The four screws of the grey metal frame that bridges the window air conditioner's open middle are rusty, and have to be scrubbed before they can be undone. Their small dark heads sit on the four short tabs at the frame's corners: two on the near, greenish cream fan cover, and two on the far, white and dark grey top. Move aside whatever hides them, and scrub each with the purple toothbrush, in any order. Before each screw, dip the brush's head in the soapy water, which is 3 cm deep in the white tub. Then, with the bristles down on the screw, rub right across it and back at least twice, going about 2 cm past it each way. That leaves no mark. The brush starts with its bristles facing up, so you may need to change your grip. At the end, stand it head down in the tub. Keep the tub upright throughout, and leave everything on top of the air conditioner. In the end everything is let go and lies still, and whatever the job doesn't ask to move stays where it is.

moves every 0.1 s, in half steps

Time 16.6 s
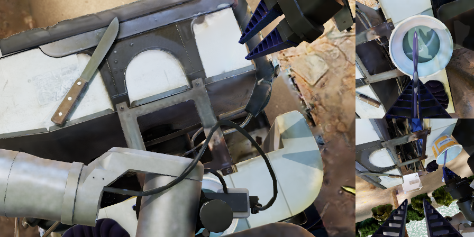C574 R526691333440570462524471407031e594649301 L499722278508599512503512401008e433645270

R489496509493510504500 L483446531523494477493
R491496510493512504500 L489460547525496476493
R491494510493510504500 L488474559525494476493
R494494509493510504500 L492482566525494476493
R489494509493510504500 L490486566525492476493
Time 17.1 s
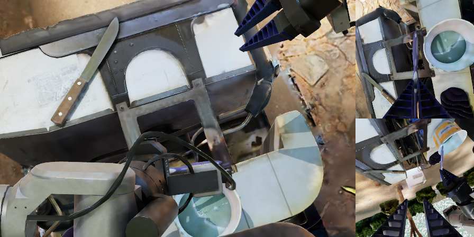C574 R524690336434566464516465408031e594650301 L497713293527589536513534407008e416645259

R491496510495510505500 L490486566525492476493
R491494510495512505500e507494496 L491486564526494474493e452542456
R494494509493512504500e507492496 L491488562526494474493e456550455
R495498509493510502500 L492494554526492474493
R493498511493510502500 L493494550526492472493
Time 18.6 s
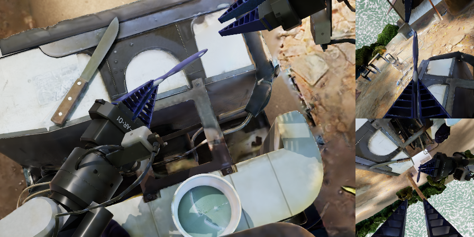C574 R517689342421555473497453412031e599652299 L493709328553513584562561451008e407694225

R488504497498502501500 L494496523517496484493
R486506496 L490506522512494485493
R491506495498502501500 L489504518509494488493
R489506495 L492502512506496493493
R489506495498502501500 L493502511504496495493
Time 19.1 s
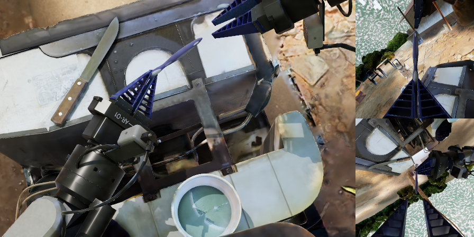C574 R515690341420554474496452413031e599653299 L492708332552497586570559460008e417708218

R487506494 L495498509505498495493
R489508495498502499500 L495500505
R495504496 L495502505
Le507506496
hold
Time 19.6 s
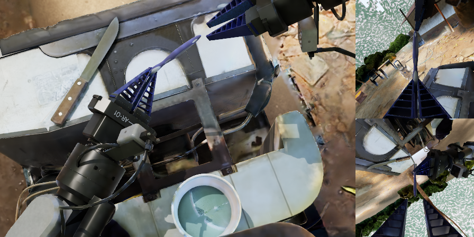C574 R513691341419553475495451413031e600653298 L492708334551494586571559462008e421711216

hold
hold
hold
hold
hold
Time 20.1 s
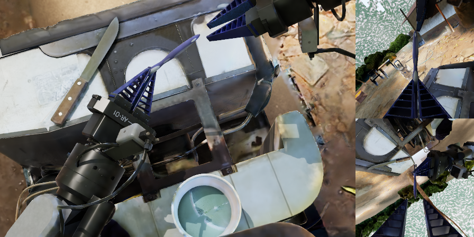C574 R513691340419553475494451413031e600653298 L492708334551494586571559462008e421711216

hold
hold
R481512495
R464524488
R457530482
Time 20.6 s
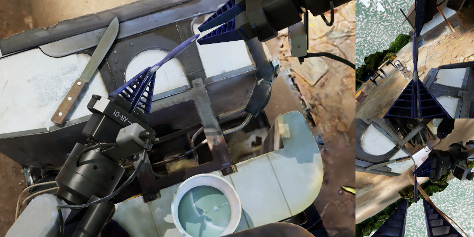C574 R508694339419553475494451413031e599654299 L491708334551494586571559462008e421711216

R465526484
R472520488
R485512494
R487510494
R485510494
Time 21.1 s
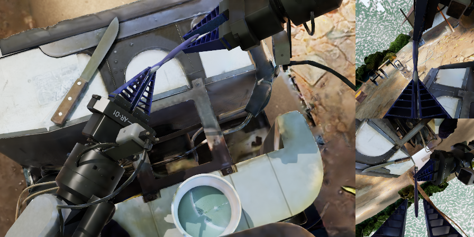C574 R503698338419553475494451413031e598656299 L492708334551494586571559462008e421711216

R484512491
R485510494
R485510494
R485510494
R488510492
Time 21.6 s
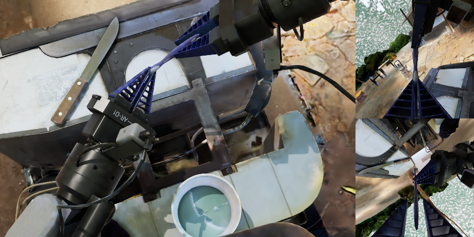C574 R500700337419553475494451413031e597657300 L492708334551494586571559462008e421711216

R493506496500500500468
R497502497500500500469
R499502498500500500483
R501502498500500500494
R500500500500498500494
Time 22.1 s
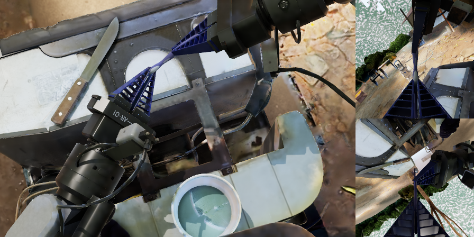C574 R499700336419553475494450413006e597657300 L491708334551494586571559462008e421711216

R500500500500498500494
hold
hold
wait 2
L500500500500500500533
L500498500501500498533
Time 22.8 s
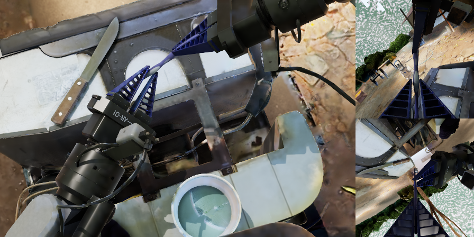C574 R499700336419553475495451413006e596658300 L491708334551494586571559462016e421711216

L500498500501500498523
L501502498500500500505
hold
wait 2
L485496477
L470490457
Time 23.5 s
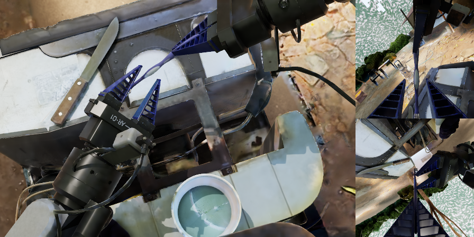C574 R499700336419553475495450413006e597658300 L490708331551494586571559462039e419710213

R508498486513490506494 L456488455495498496500
R519496470526480509494 L452486462491498495500
R526498464526476509494 L445484473487498494500
R526498464526476509494 L441484480484498491500
R526498466528476510494 L438486483481496493500
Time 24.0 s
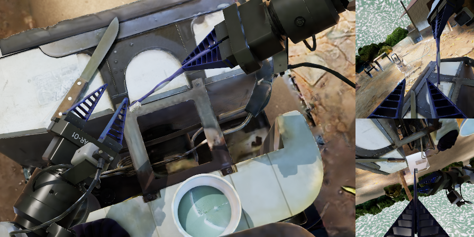C574 R503700330420552472513469406006e601658297 L477705323549500587575550457039e409700204

R528496466528476510494 L436486485481496493500
R526498464526476509494 L438484485482498491500
R526498464526476509494 L438486485482498491500
R526498464528476510494 L438486485481498493500
R528498464528476510494 L438486485481496493500
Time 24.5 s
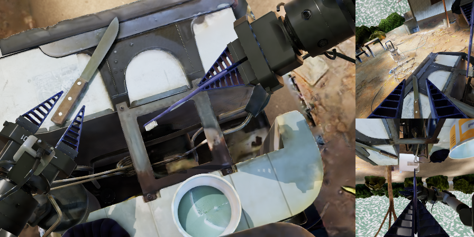C574 R511699320422553467539500408006e608658293 L459702319547514587581533451039e397678199

R529500462529476508494 L438486485481496493500
R527500462529476508494 L438488483481498493500
R527498462526474509494e521504483 L461494491490498497500
R528498464526474509494e521506483 L486498498
R528498464528476510494
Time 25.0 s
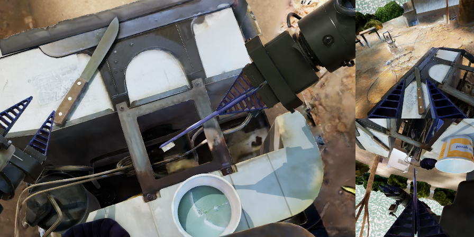C574 R517698310425555464558528423006e613658289 L449700316546521586583525450039e395665195

R529498462528476510494
R529500460528476510494
R531502463528476510494
R533502461529476508494
R534502459527476507494
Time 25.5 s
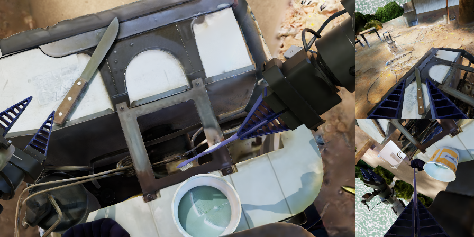C574 R525698301428558462568552449006e620655283 L449700316546520586583525450039e395665195

R534502459529476508494
R534502459528476510494
R534500459526476509494
R536502458526476509494
R534504459529476508494
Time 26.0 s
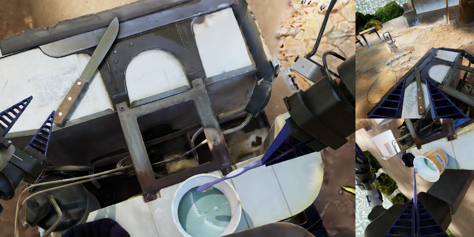C574 R533698291430561462571567478006e625649276 L449700316546520586583525450039e395665195

R531506463528476505494
R513518468527476501494e508490486
R499532475528476497494
R479544478527474493494
R469554483526476488494
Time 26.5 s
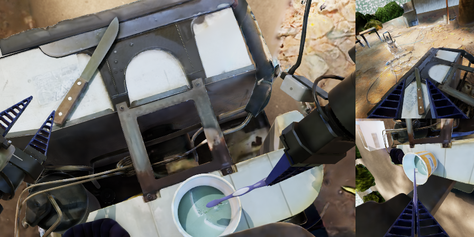C574 R534706284441573465573567515006e626648274 L449700316546520586583525450039e395665195

R476530487516486494494
R483526487514488494494
R482536491517486490494
R479532486514486494494
R488522491509490496494
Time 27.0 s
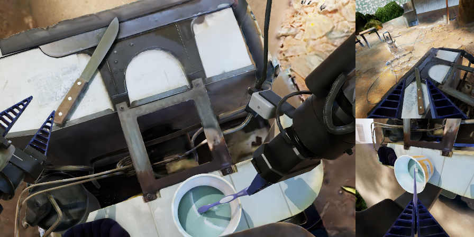C574 R529715282450581469574559533006e622654281 L449700316546520586583525450039e395665195

R490518491507492496494
R490518491507494496494
R492516492507494498494
R493514494507496498494
R493512494505496497494
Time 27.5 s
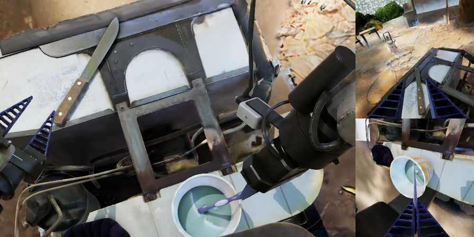C574 R527719281453584472574554540006e619656284 L449700316546520586583525450039e395665195

R491512494505494497494
R493512494505494497494
R497508495
R499504496
hold
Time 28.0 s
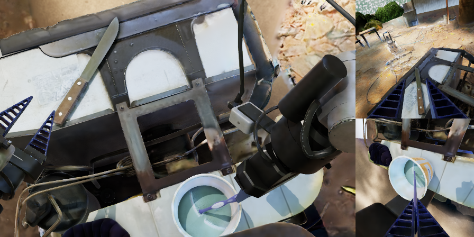C574 R526720280455585473574552543006e617658285 L449700316546520586583525450039e395665195

hold
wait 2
R526464503495508511494
R550424505489516526494
R561416512488524528494
R556422513486524527494
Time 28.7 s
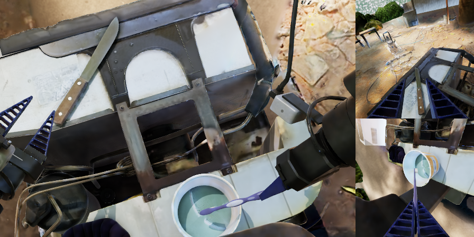C574 R535705280437572471565569531006e628642270 L449700316546520586583525450039e395665195

R525452538487522524494
R495482563490524522494
R473502561492518521494
R465520559494514515494
R459520557496512515494
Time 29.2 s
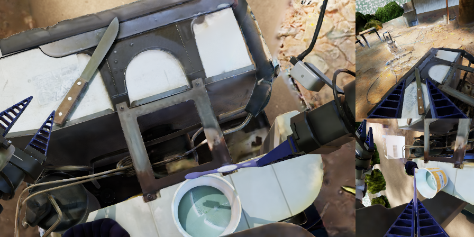C574 R530703293421557478555582516006e629644268 L449700316546520586583525450039e395665195

R461530552498516514494
R465542546498518514494
R467548539497518512494
R467552537497520512494
R468554535499520512494
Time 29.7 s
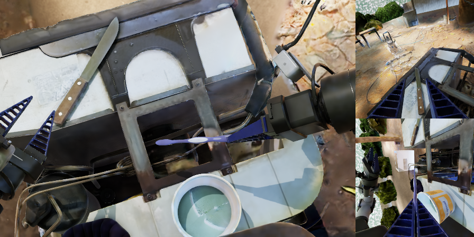C574 R521712304413548489547588508006e628659272 L449700316546520586583525450039e395665195

R470556533497520510494
R468554533497520510494
R466554532499518510494e483574495
R467554530497518510494e481574493
R482530522498512506494
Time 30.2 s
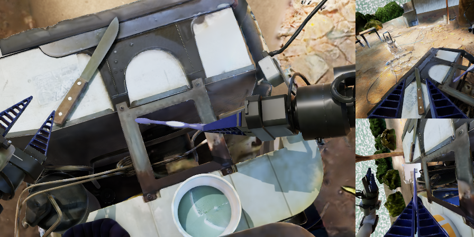C574 R512727312408539504539592499006e624677272 L449700316546520586583525450039e395665195

R488530515499508504494
R485534517501510504494
R486538513499510504494
R491530512499508504494
R493526511499506502494
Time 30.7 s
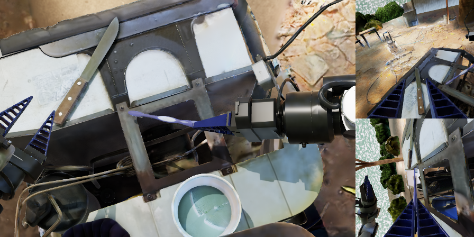C574 R508733315407535510535594497006e621684271 L449700316546520586583525450039e395665195

R495522509
R496516507499504502494
R496512507
R501514504
R503514503
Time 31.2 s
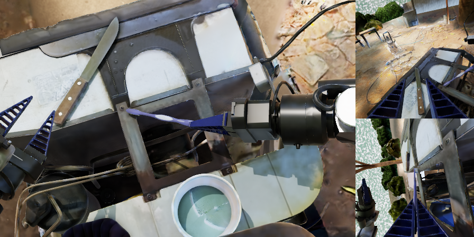C574 R507737317407534513534594496006e619688270 L449700316546520586583525450039e395665195

R504516501
R501512502
R501506502
R504504501
R504504501
R504504501
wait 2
R506498502
R508494500
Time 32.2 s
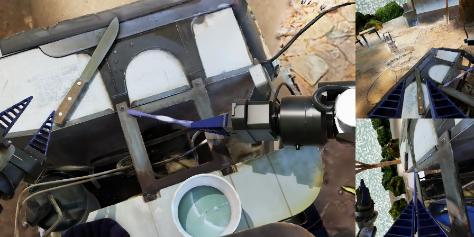C574 R507739317407534513534594495006e618690270 L449700316546520586583525450039e395665195

R495494505
R478494511
R465496513
R463498515
R454504518
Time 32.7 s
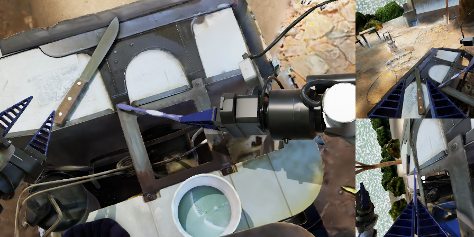C574 R502738319407534513534594495006e615690274 L449700316546520586583525450039e395665195

R446512523
R489506503
R535498485
R556496476
R557500474
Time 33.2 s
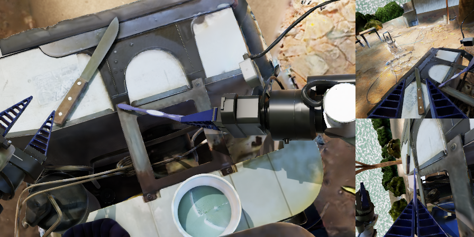C574 R502739319407534513533594496006e615690273 L449700316546520586583525450039e395665195

R538500481
R518498488
R494496500
R479496509
R467496514
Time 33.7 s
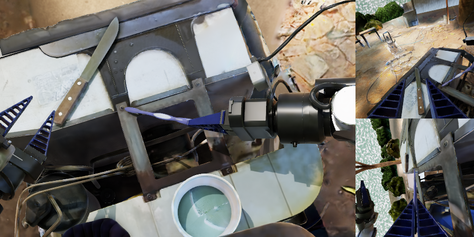C574 R505739318407534513534594495006e617690272 L449700316546520586583525450039e395665195

R463498515
R454504518e465522522
R446510523e456526525
R490504506
R535496487
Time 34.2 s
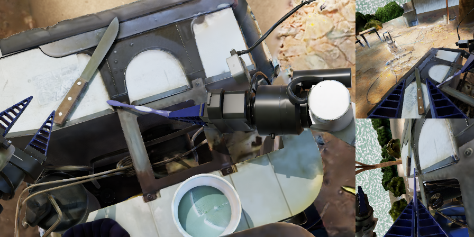C574 R498739321407534513533594495006e611693275 L449700316546520586583525450039e395665195

R556498476
R558500470
R539500479
R518498488
R494496500
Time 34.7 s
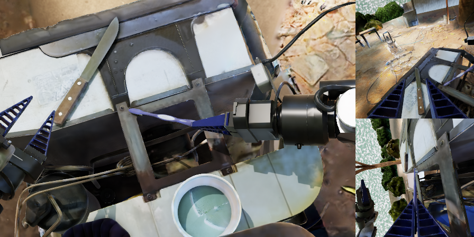C574 R507739317407534513534594495006e618690270 L449700316546520586583525450039e395665195

R477496508
R465496513
R463498515
R455504519
R446510523
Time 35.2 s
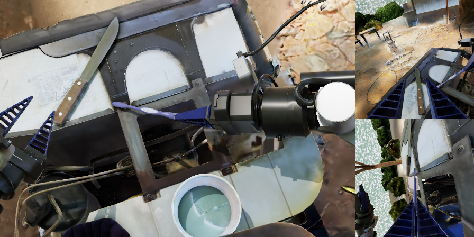C574 R498739321407534513534594495006e613692274 L449700316546520586583525450039e395665195

R489506503
R535498485
R554496475
R550500476
R543502481e524500465
